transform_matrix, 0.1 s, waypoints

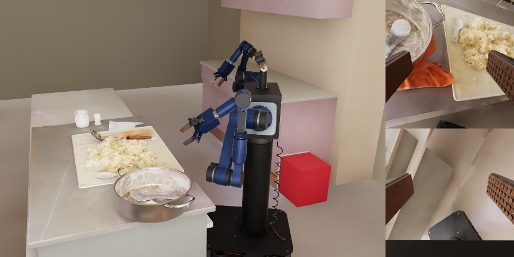R 251 -504 219, 56 2 -83, -53 -76 -37, 75. L 327 525 226, 79 -1 -61, 28 -88 38, 75. Base. Camera 94 2136 863, 11 -93 -34, -99 -12 0
right matrix: 0.636 -0.528 0.562 0.251 -0.647 -0.763 0.015 -0.504 0.421 -0.373 -0.827 0.219; gripper: 0.075
left matrix: 0.538 0.282 0.795 0.327 0.471 -0.882 -0.006 0.525 0.699 0.378 -0.607 0.226; gripper: 0.075
base: 0.000 0.000 0.000

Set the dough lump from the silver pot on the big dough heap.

right matrix: 0.637 -0.527 0.563 0.251 -0.646 -0.764 0.016 -0.504 0.421 -0.374 -0.826 0.219
left matrix: 0.537 0.282 0.795 0.327 0.472 -0.882 -0.005 0.525 0.699 0.378 -0.607 0.225
base: 0.009 -0.004 -0.015
